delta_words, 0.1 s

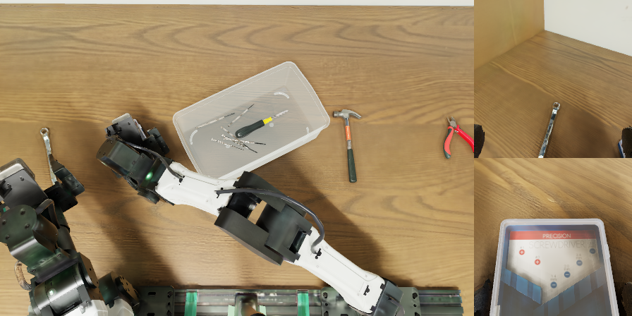R -243 889 330, -36 68 64, 86 -2 51, 85. L -367 680 194, -52 30 80, 84 1 54, 93. Camera 903, 0 95 31, 100 0 0

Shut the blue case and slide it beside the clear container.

R left 1 up 12 tipaway 1 tipleft 1 open 1 L open 1
